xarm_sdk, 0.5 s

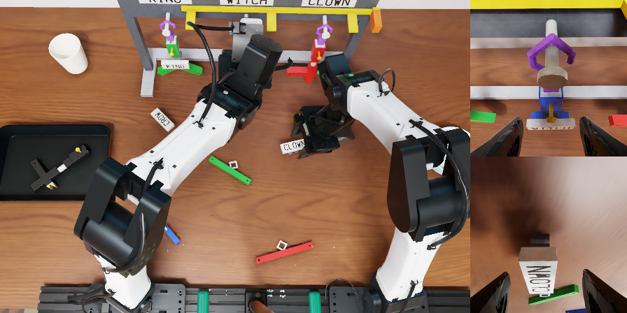R 344 -100 47, -10 40 -91, -97 -25 0, 52. L 486 26 195, 84 -2 -54, -2 -100 0, 44. Camera 10 43 892, 34 1 -94, 1 -100 0
right.set_servo_cartesian([344.4, -99.7, 46.9, -179.7, 24.1, -75.4])
right.set_gripper_position(483)
left.set_servo_cartesian([486.5, 25.9, 194.9, 179.8, -57.6, -0.9])
left.set_gripper_position(411)

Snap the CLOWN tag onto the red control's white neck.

right.set_servo_cartesian([346.7, -95.9, 36.7, -180.6, 24.2, -77.0])
right.set_gripper_position(495)
left.set_gripper_position(415)
